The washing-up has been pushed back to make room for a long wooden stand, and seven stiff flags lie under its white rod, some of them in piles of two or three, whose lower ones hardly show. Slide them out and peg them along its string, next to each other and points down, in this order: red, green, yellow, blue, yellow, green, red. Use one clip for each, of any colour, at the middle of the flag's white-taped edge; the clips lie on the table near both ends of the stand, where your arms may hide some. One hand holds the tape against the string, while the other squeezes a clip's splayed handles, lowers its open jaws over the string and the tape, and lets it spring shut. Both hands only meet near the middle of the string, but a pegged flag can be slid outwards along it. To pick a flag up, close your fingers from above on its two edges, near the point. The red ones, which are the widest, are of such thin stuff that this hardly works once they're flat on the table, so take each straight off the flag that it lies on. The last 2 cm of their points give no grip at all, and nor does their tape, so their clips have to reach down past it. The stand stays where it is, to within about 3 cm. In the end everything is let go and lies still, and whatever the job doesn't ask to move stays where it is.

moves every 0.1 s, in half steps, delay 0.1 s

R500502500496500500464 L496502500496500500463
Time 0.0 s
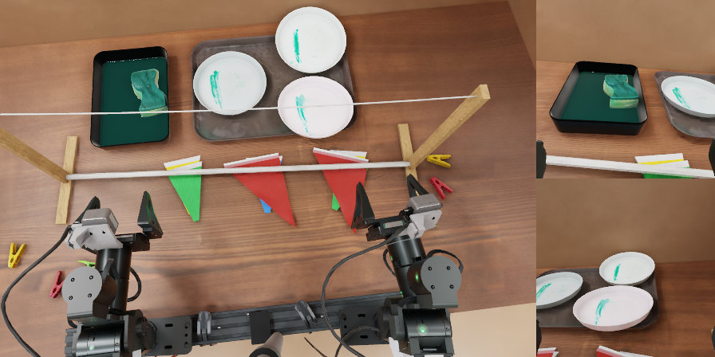C571 R552661305482502598598510517095 L430669299495513599599491506095

R498504500492500499464 L494502499494500501464
R498508500484500498483 L486504500486500502484
R496502498478502496500 L480496500479500504500
R494488495476502495500 L468488499471502507500
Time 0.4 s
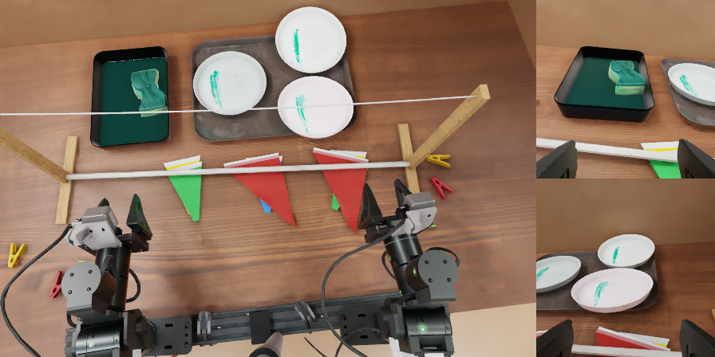C571 R552667305482513597598511516060 L428674298493523597599491510059

R496476496479504494500 L464474500471506511500
R500478498479506494500 L460472502468510513500
R500484498477506493500 L459476504466514512500
R500486498476508495500 L451476505466518512500
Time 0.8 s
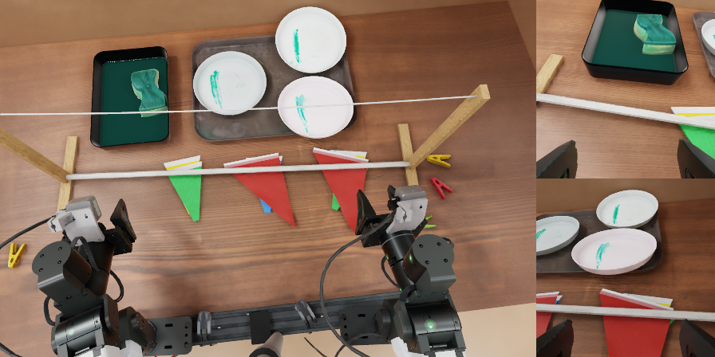C571 R550672303482535592598511515060 L419678296489548587598493516059

R500486498476508495500 L445474506468518513500
R502488498476508495500 L437474505468520515500
R502488500476510497500 L431476507468522515500
R498488500476508497500 L421478506468522515500
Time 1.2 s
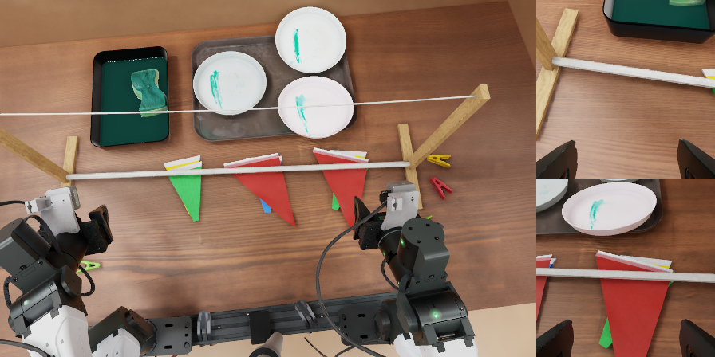C571 R549677300485555582599509512060 L410681294492571570599495516059

R496488500476508497500 L413482503466522514500
R496490502476510497500 L404484498466524516500
R496490504476510497500 L394490495464524516500
R494492503476510495500 L385496488458522518500
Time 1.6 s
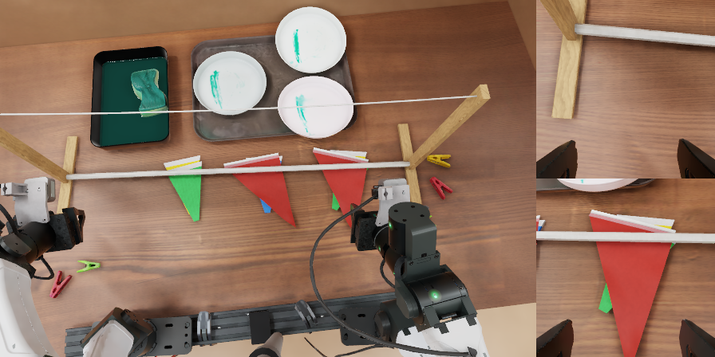C571 R548683297489572569599508508060 L397684292500587550599495509059

R492492503476510495500 L379500483456522517500
R492492503476510495500 L371500480454522517500
R491492505476512497500 L368504476452522515500
R489492505476510495500 L372504476454520515500
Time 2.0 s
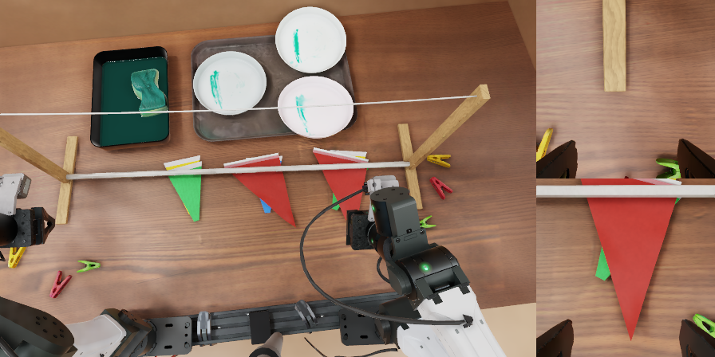C571 R548688294494586550600504505060 L381687289504597524600496501059

R487494505476510495500 L378504475456520513500
R485494508480510496500 L398502475462516512500
R485494508482510496500 L410500478468514513500
R489490513488508499500 L433496483479512512500
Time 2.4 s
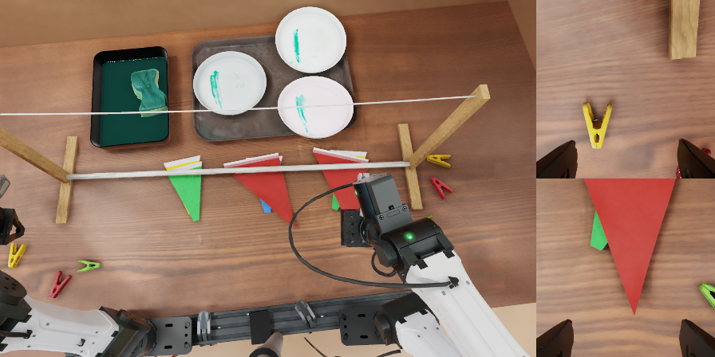C571 R546692291499595532600500502060 L365690285504600500600496494059

R490484517494508499500 L447492488487508511500
R490480519 L465490492493506507500
R490478519506504503500 L472488497497504506500
R490478519508502503500 L478488500499502506500
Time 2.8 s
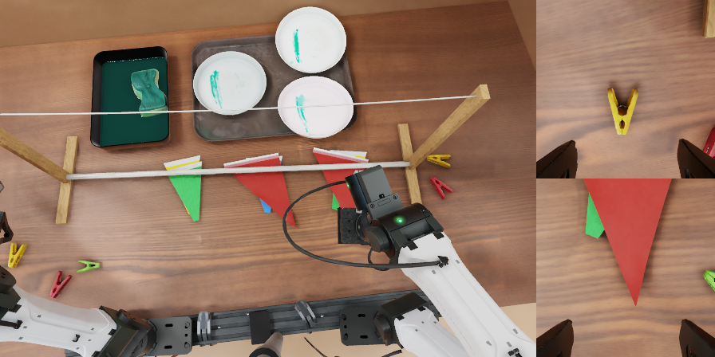C571 R546693290502597524600499499060 L360691284502600492600497491059

R492476519508502503500 L480490500
R492476519508502503500 L480490502
R490476519508502503500 L482490502
R492482515508500501500 L484492502
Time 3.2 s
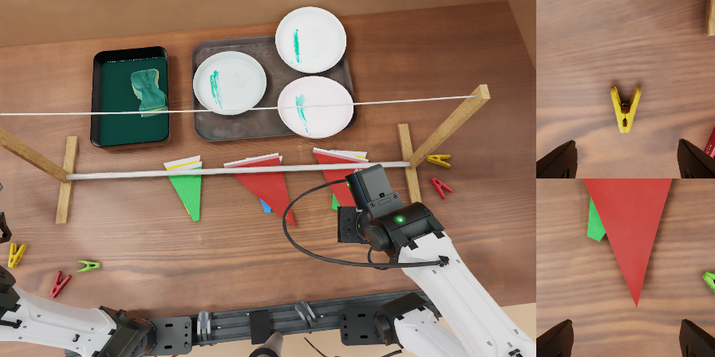C571 R546692291501597525600499498060 L359690284501600492600498490059

R497492508 L492496499
R500496504 L496498500
R502496504
R502496504
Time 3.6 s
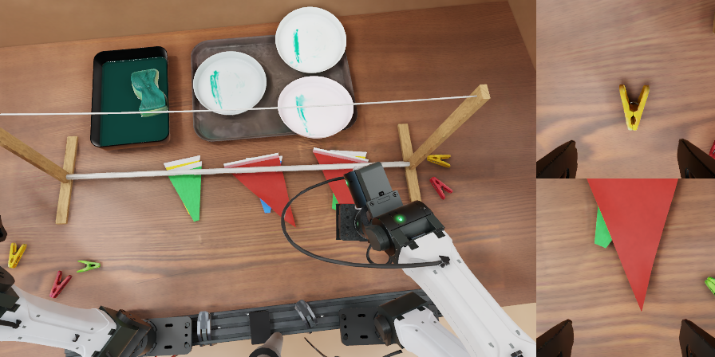C571 R545691292501596526600500498060 L358689284500600492599500490059

R502496504
hold
hold
hold
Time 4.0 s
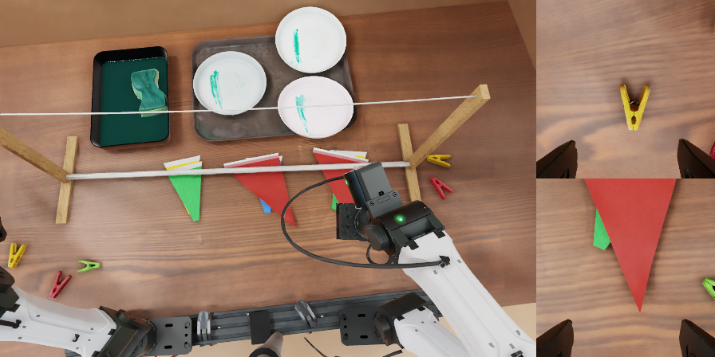C571 R545691292501596527600499498060 L358689284499600492599500490059

R500506504496500502500 L500512500496500500500
R501514506492498501500 L502524498492500499500
R505534511482496502500 L505552494484502500500
R506552515474494501500 L509574493478502502500
R505548511475494503500 L515572490478500500500
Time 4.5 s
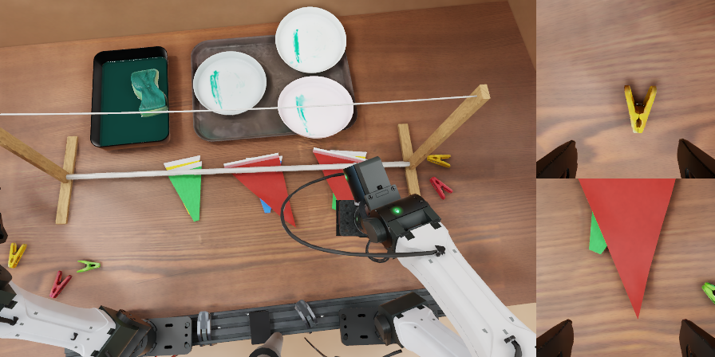C571 R546693294503597523600498498060 L356693283498599489599501489059

R503554510471490505500 L526574485476500497500
R502554514469490507500 L522566486480498500500
R501552512471490507500 L522558486482498500500
R500548504477492508500 L522550486486498498500
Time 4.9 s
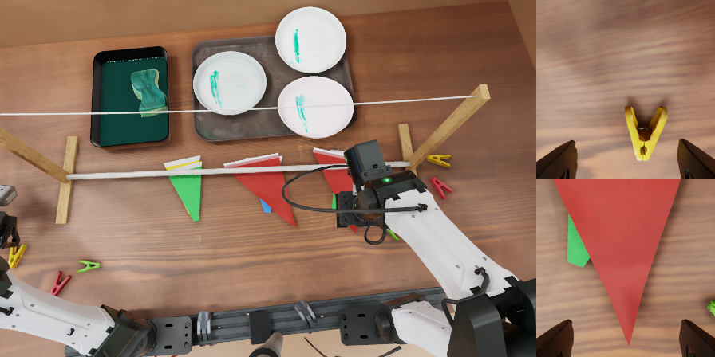C571 R548702297504600508600496500060 L356703283497598480599500488059

R498540502485494506500 L521540488490498497500
R498536500487494507500 L519532490494498497500
R496532496489496507500 L521528490
R496530496493498507500 L521526490
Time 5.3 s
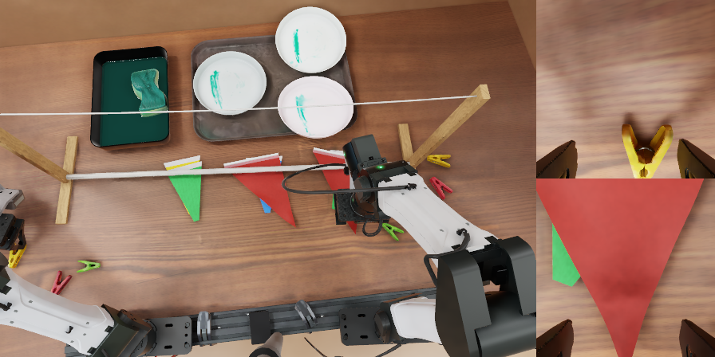C571 R548707298503600502600497503060 L357708282497597477599501489059

R497528492493498505500 L521524490494500495500
R500524486491500505500 L521522490494500495500
R502526480489500505500 L519524490
R502528480491500505500 L519526490
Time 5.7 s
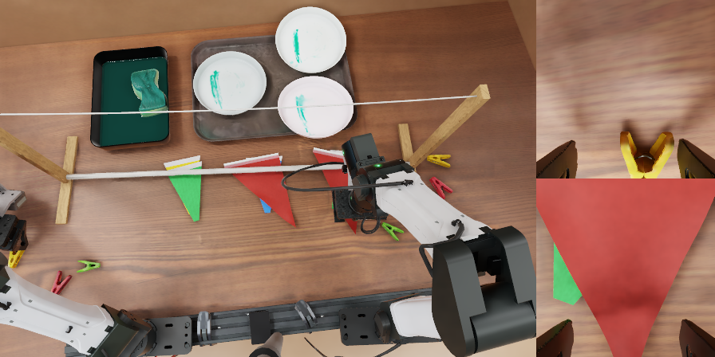C571 R547709300503600503600497503060 L357709282497597477599501489059

R502532478489500505500 L521522490
R503534470488500503500 L523518490494498495500
R504532466486500502500 L521516492
R504528466486500502500 L519516492
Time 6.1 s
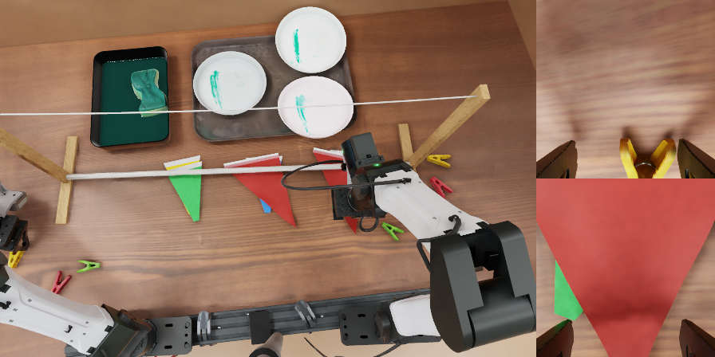C571 R547710302502600504600498503060 L357710282497597477599501489059

R504526466488500503500 L519516490
R504524466488500503500 L519514492
R504524466488500503500 L517510494
R504524466488498503500 L510506497
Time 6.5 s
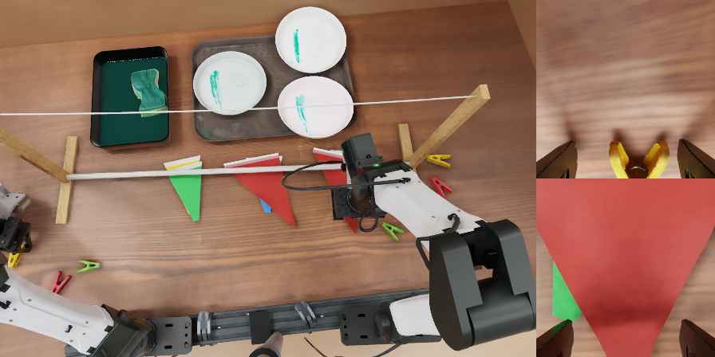C571 R547711301502600504600498503060 L358711281498597475599499489059

R503518474490500503500 L510506499
R502512484494500503500 L510506497
R501504494 L508506497
R500502496 L508506497
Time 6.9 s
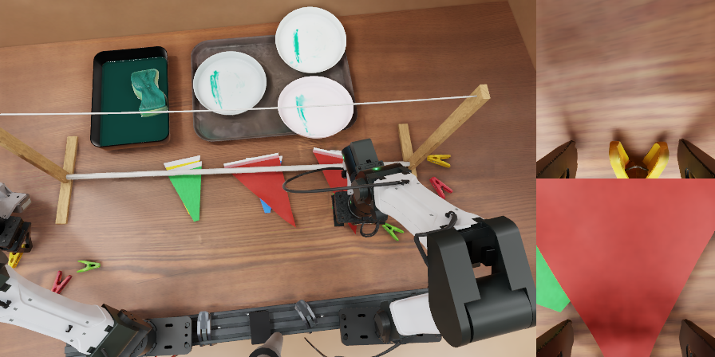C571 R548713298501600500600499503060 L358711281497597474599500489059

R500502496 L508506497
R500502496 L508506497
R500502496 L508506497
R500502496 L508506497
R500502496 L508506497
R500502496 L508506497
R500502496 L508506497
R500502496 L508506497
R500502496 L508506497
R500506496 L508506497
R500510496 L508506497
R500510496 L508506497
R500510496 L508506497
R500510496 L508506497
R500510496 L508506497
R500510496 L508506497
R500510496 L508506497
R500510496 L508506497
R500510496 L508506497
R500510496 L508506497
R500510496 L508506497
R500510496 L508506497
R500510496 L508506497
R500510496 L508506497
R500510496 L510500497
R500510496 L510494497
R500510496 L510488497
R500510496 L508482499
R500510496 L508482499
R500510496 L504482502
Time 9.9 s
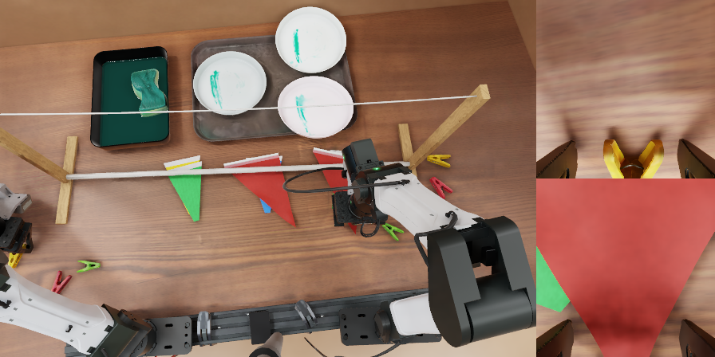C571 R548713298501600500600499503060 L359711280498596473599499490059

R500510496 L500486504
R500510496 L500490504
R500510496 L500494504
R500510496 L500498504
R500510496 L502498504
R500510496 L502498502
R500510496 L502498502
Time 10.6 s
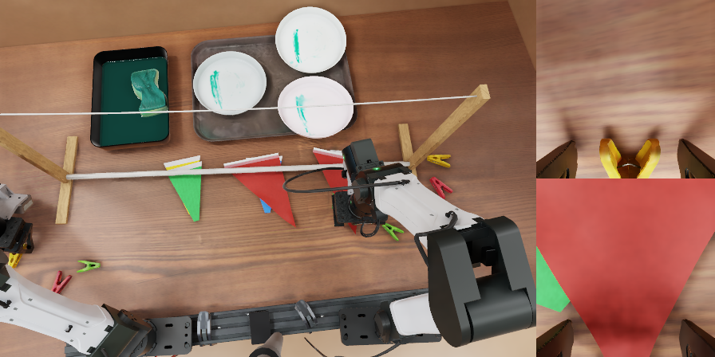C571 R548713298501600500600499503060 L359711280498596473599499490059

R500510496 L502498502
R500510496498498502463 L502498502504502500460
R500510496498500502463 L502498502504502500460
R499510490496498502482 L502498502504502498463
R499510490496500502485 L500498504504502498478
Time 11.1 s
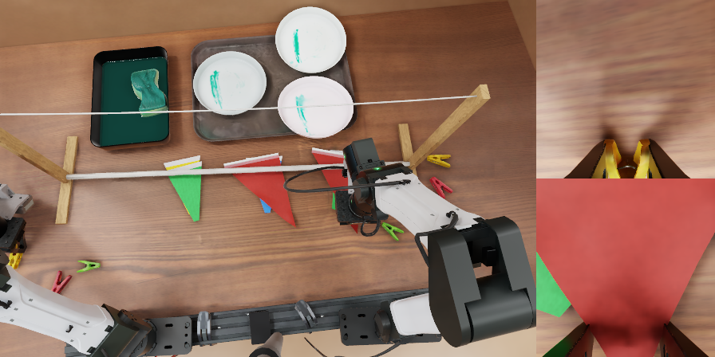C571 R548713299501600501600499503038 L359711280498596473599499489019

R497510490496500502485 L499498506504502498485
R499510490496500502485 L501498506504502498485
R499510490 L501498506504502498485
R498504486 L501492506
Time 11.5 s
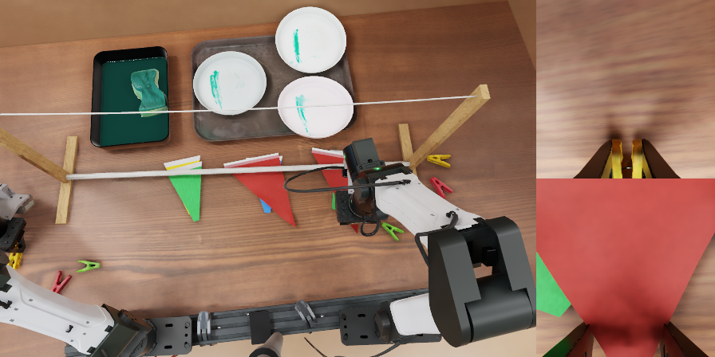C571 R548713299501600501600499503038 L359711280498596473599499489016

R496498483 L503486506
R493492473 L501472506
R490488463 L501460506
R487488452 L497446508
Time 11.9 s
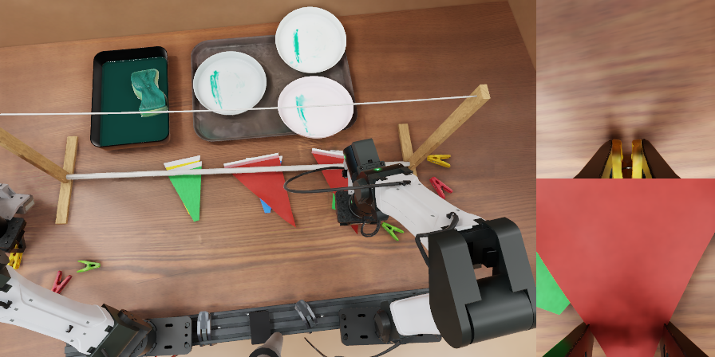C571 R548713298501600500600499503038 L360711280499596473599497488016

R483486448 L487432509505498507490
R482486448 L476430514507500513490
R481484450 L472432515506500515490
R481486452 L475446511505500513490
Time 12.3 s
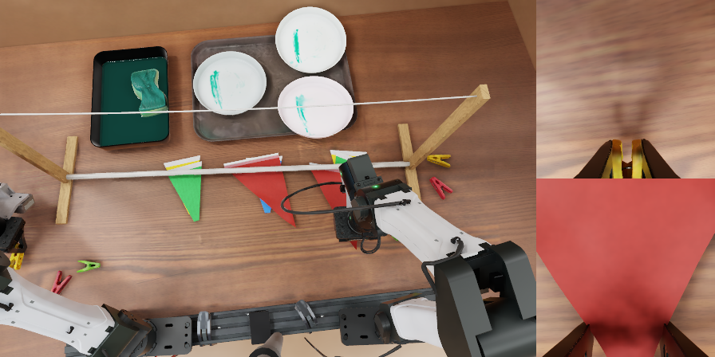C571 R546713289500600498600500505038 L362708279503596473599494488016

R481486452 L477456510505498513490
R486488462 L477460510505500513490
R489488473502506500490 L477460510505500513490
R492490485 L477460510503500512490
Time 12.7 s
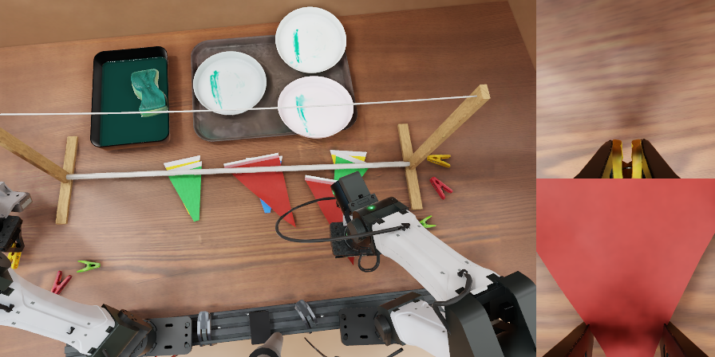C571 R544712281500600498600500505038 L362706280502596473599494488016

R495492491 L477460510503500512490
R496492498 L479468508503498510490
R496492498 L486480500501498508490
R496492498 L494492497
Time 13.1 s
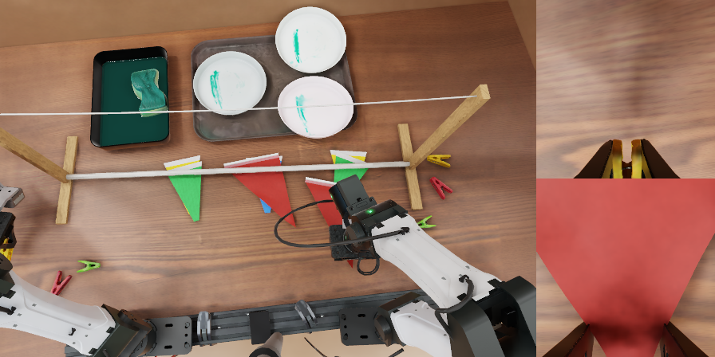C571 R543711280500600498600500504038 L360702281499597476599499488016

R496492498 L498498496
R498494500 L498500496
hold
hold
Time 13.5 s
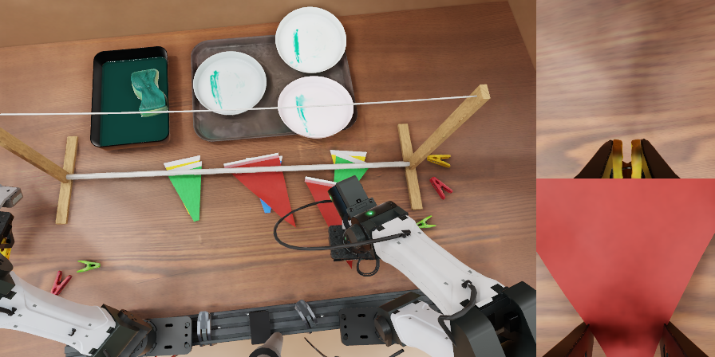C571 R543711280500600499600500503038 L359701281498597476599499488016

hold
hold
R504498500504498498490 L510496499500502498490
R508496499506496499490 L518490498502504496490
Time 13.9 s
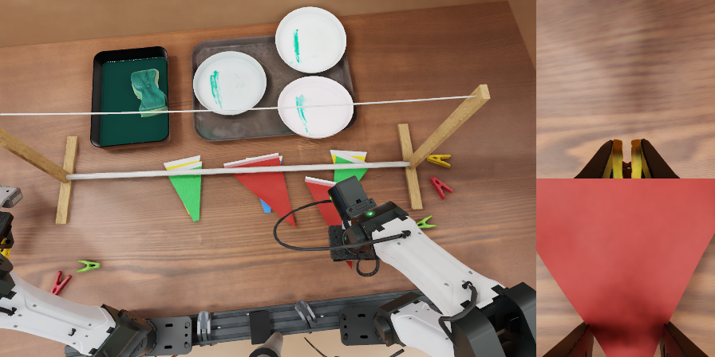C571 R543710279500600499600500503038 L359701281498597475599500489016

R516492498514492500490 L545478497507508491490
R526490499520488498490 L571470496512512485490
R534486504526486497490 L609460500516518478490
R542486506529484493490 L634456508521524472490
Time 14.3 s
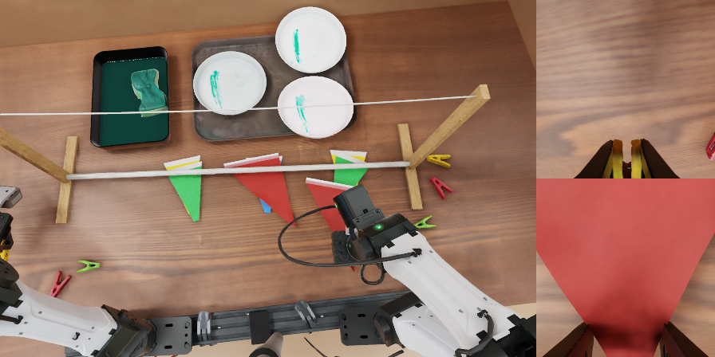C571 R544709278497600507600502506038 L364695280498597478599499486015

R543484511529484491490 L651452518526528469490
R545484513529484491490 L658452527528528465490
R543482515531484489490 L660452531528528463490
R542482517533484490490 L661454534528526463490
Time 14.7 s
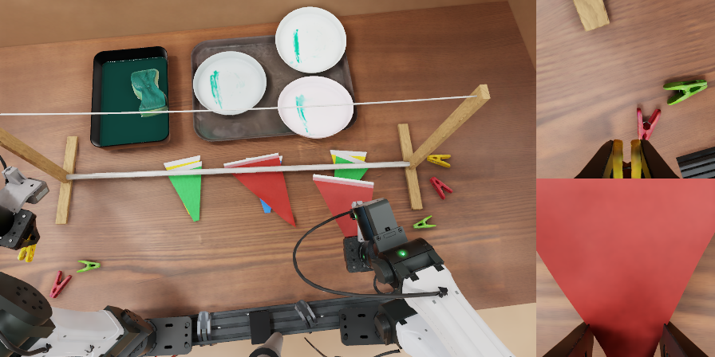C571 R549706280496597525599501512038 L386683282505599488596491473015

R540478520533484490490 L661452535528526463490
R540476522534484488490 L661450535528524461490
R537472528538484488490 L661448537526522461490
R533468532539484490490 L661446535525522458490
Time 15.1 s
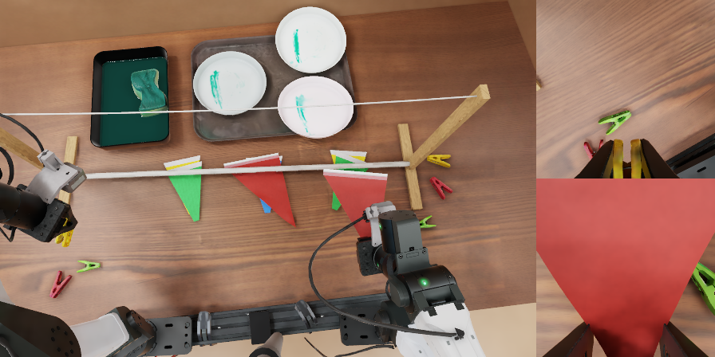C571 R555701283497589545599495515038 L409672288517599501588486455015

R528462539543484491490 L661442537523520458490
R524458543543484491490 L656436541525520458490
R521454545543484491490 L654426545525520458490
R521450547543484489490 L655422541525520456490
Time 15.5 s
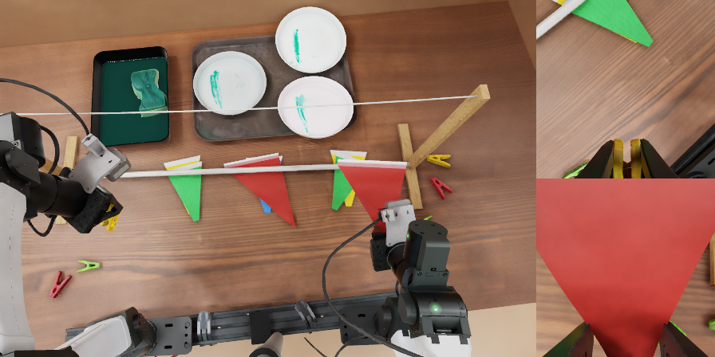C571 R561694291500574567598487514038 L434663293532594509577480439015

R519450546541484488490 L655420539521520456490
R517452546537486490490 L655420537519522456490
R514458542531486491490 L655418537517522456490
R512466538527488493490 L653422533515524455490
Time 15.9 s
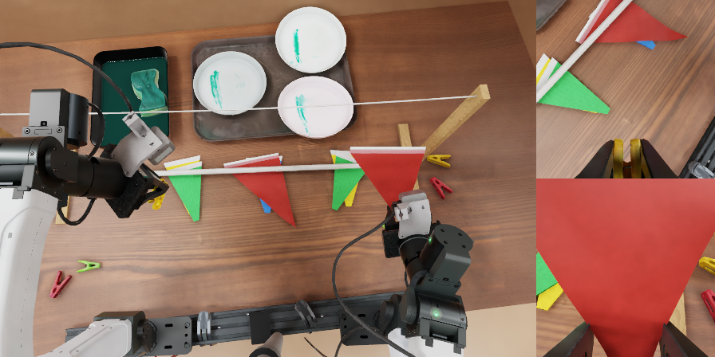C571 R566684299502554584597478512037 L457650299548586517563479425015

R512476534521488494490 L654426531509524457490
R513478532519490494490 L654434531504526460490
R513480530517492496490 L654438529504526462490
R511482529515492496490 L652442528504526462490
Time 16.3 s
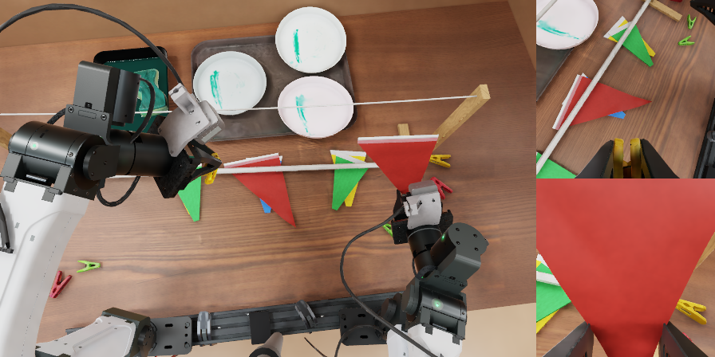C571 R569677306501540592595472511037 L482636305566573520547482413015

R513484528515494496490 L652444526504526464490
R515486528512494497490 L652448526504526466490
R515488526512494497490 L652454528503526468490
R515490526510496497490 L651460532505526470490
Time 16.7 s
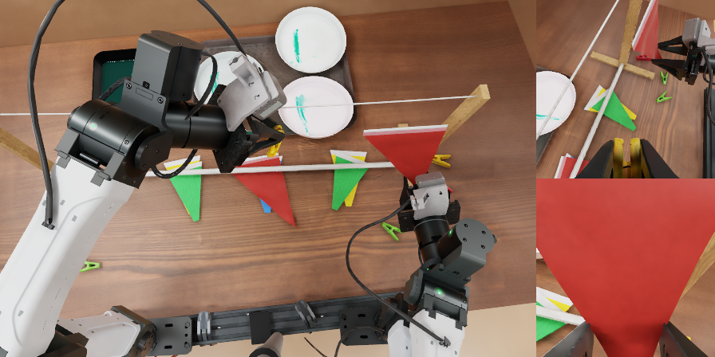C571 R572672311500529596594468510037 L507624311580557518531486406015

R513490526510496497490 L651470538507526471490
R515490526510496497490 L652478543509526471490
R518488524510498497490 L644494544509526473490
R519488526510498499490 L638504545509526475490
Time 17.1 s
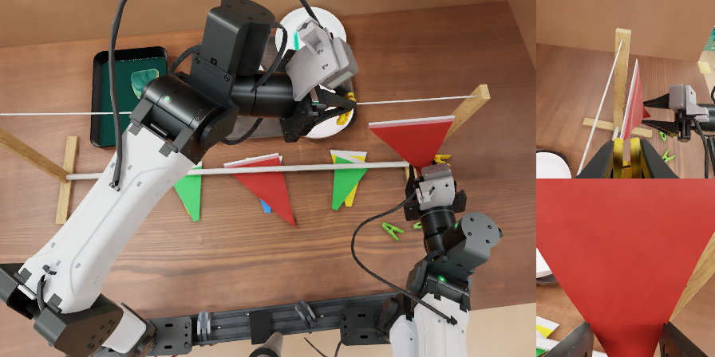C571 R574669316499521598593466509037 L531614319591539515518495402015

R518486524510498499490 L616518541506524481490
R518486524510498499490 L599528537506522485490
R516484520508500499490 L570530524503518488490
R514486516506500501490 L551530514501516492490
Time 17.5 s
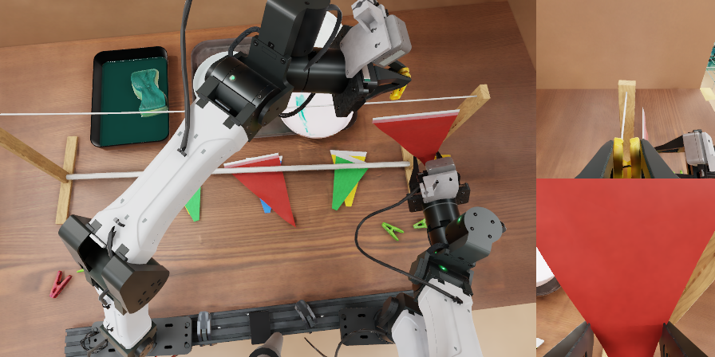C571 R576668320498516599593464508037 L549612327596527510510502400015

R513484511 L532528503496512498490
R513482509 L524526501496510500490
R511482509 L520528500496510500490
R511482509 L520532500496510502490
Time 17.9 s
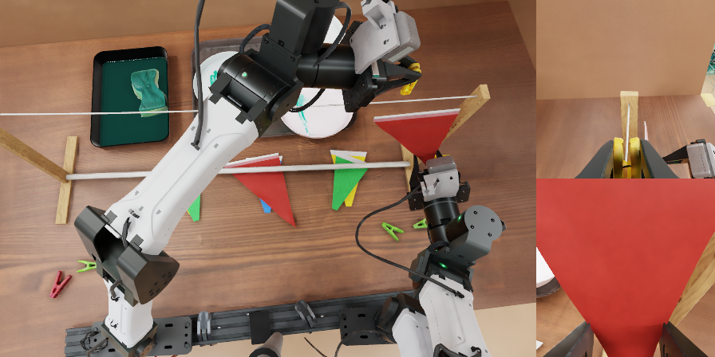C571 R576668321497516599593465508037 L551612328597524508508503400015

R511482509 L520534502496510502490
R511482509 L520534502496508502490
R511482507 L516534502494506501490
R507482507 L510522499
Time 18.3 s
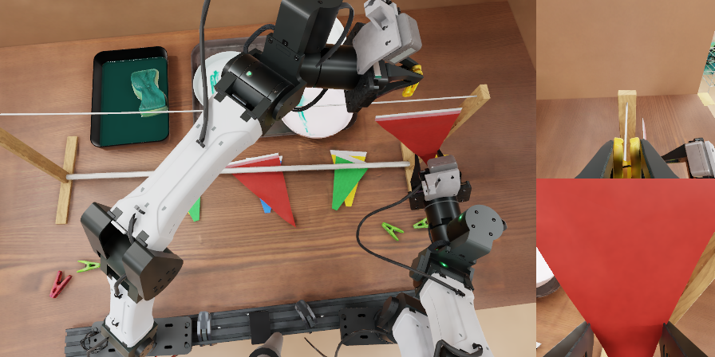C571 R577668321498515599593465508037 L553614328597524506506502400015

R504490504 L504512498
R502496502 L502512498
L502512500
L502512502
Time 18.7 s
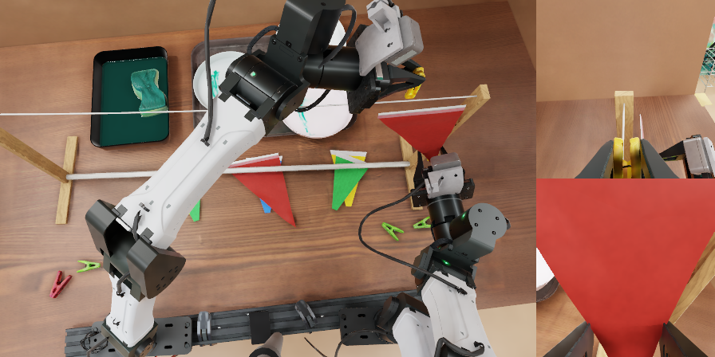C571 R577666322498514599593464507037 L554615328597523504504502400015

L500512502
L500510502
L500506502
hold
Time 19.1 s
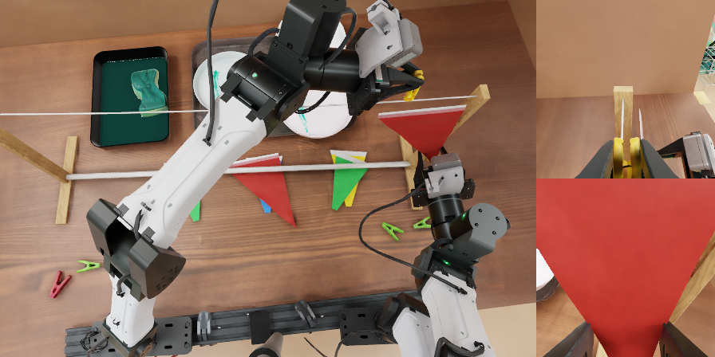C571 R578666322498514599593464507037 L554616328597524504504501400015

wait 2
R497498510500500502490 L506502503
R494498519499500506490 L514504503
R494500521499502508490 L519508506
R492502519497502508490 L523504507
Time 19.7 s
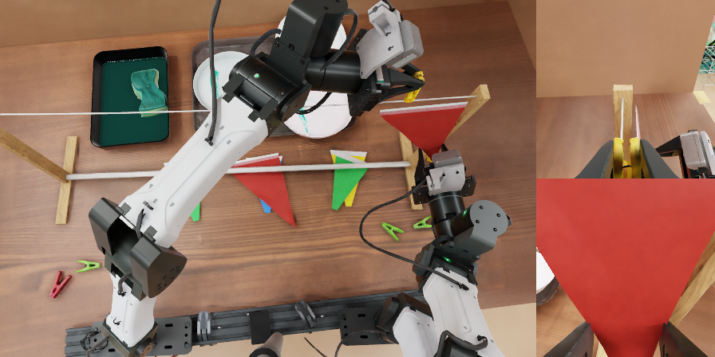C571 R577665324497513599593465508037 L555618328597525503503500400015

R496504516497504508490 L519492508506498499490
R496502516497504506490 L515478508509498495490
R497504510498504504490 L513474507509496495490
R499502506 L513476507508496497490
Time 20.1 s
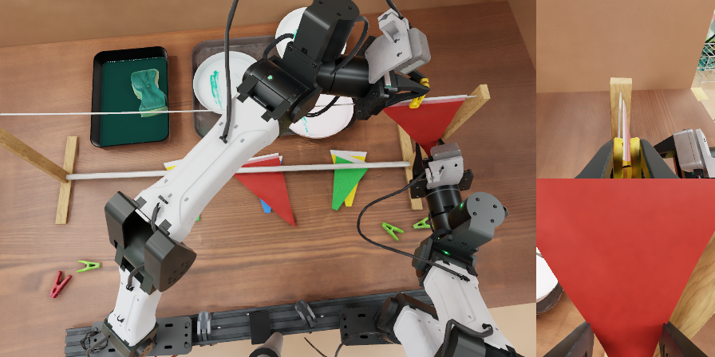C571 R576666326496514599595469508037 L558622328597526501502498400015

L513480507506496497490
L509480509506496497490
L503480508506494497490
L499476508506494497490
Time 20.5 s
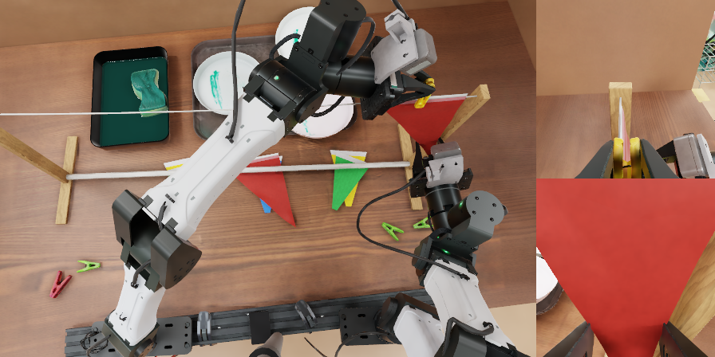C571 R577666326497514599595469508037 L560622328597526501502499400015

L499476506506494497490
L500478504506496499490
L498476504506496499490
L498478504504496496490
